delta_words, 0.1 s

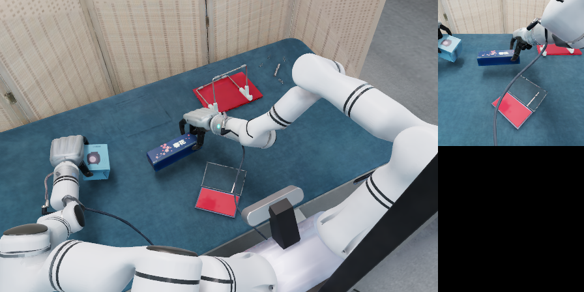R -89 853 666, -51 77 -37, -59 0 81, 49, tips -18 90 121, -35 134 138, -34 87 88, -48 86 75, -63 84 62. L -380 836 579, 30 91 28, -23 -21 95, 82, tips 12 84 129, 28 155 138, 35 91 91, 42 91 65, 60 93 55. Camera 940, 0 80 60, 100 -1 0

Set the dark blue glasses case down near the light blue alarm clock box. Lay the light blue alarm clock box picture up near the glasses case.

R left 33 down 12 near 18 tipaway 0 close 19t500500500i500500500 L left 13 down 8 away 5 tipnear 2 ccw 6 tipright 8 close 21t500499500i500500500
